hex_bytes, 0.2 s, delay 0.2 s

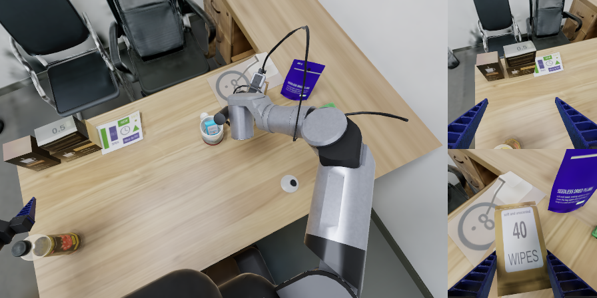R 119 762 478, 27 67 69, 92 2 -39, 68. L -527 563 55, -17 56 81, 98 1 19, 103. Camera 892, -1 94 33, 100 1 0

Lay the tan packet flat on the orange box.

71B76F8486E178E8E3775800800800800800800000
